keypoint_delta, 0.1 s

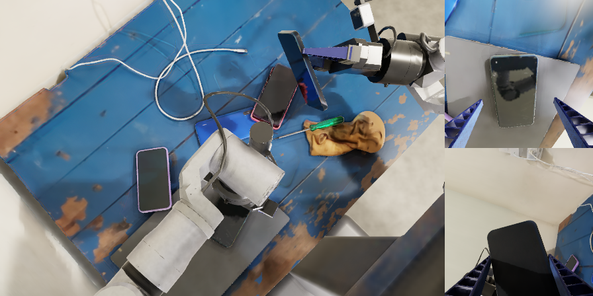R 148 637 340, -98 -19 7, -16 93 32, 80. L 38 819 82, 7 100 -4, 87 -8 -49, 103. Camera 907, 0 97 23, 100 0 0

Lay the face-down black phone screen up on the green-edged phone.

R500500500493539513507462487 L488479516541481517533509514
